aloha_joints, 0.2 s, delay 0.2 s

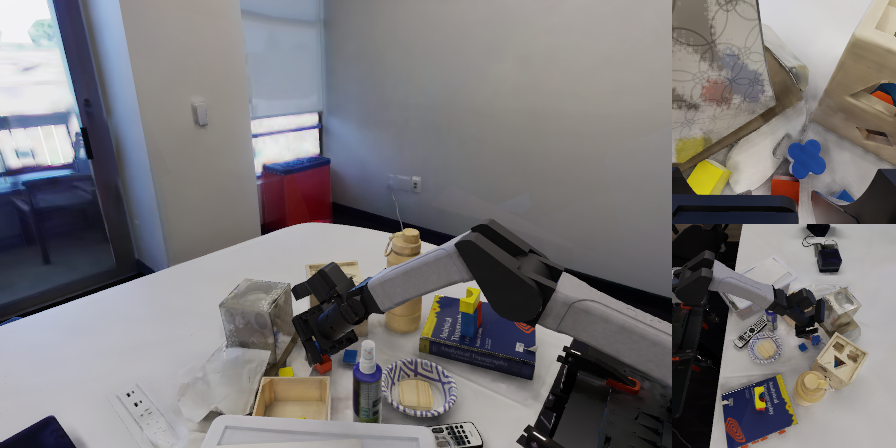R joints 3 167 130 -11 10 11, 638 10 41, 66 -15 -73, -21 -98 0, 59. Camera 174 512 619, 60 -71 -37, -77 -63 -2
[0.051, 2.918, 2.264, -0.190, 0.179, 0.192, 0.80]

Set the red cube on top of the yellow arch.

[0.050, 3.006, 2.387, -0.246, 0.179, 0.192, 0.80]
